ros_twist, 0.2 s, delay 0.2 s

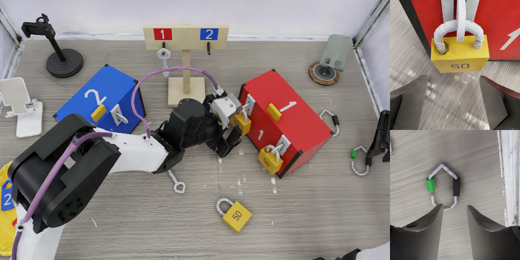R 299 -484 58, 24 -8 -97, -32 -95 -1, 32. L 382 -111 42, 48 -80 -36, -86 -51 1, 74. Camera 5 0 720, 48 -2 -88, -1 -100 2

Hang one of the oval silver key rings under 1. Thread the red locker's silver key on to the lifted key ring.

right_twist: {linear: {x: 0.000, y: 0.000, z: 0.000}, angular: {x: 0.00, y: 0.00, z: 0.00}}
right_gripper: {position: 0.032}
left_twist: {linear: {x: 0.000, y: 0.001, z: -0.002}, angular: {x: 0.00, y: 0.00, z: 0.00}}
left_gripper: {position: 0.075}
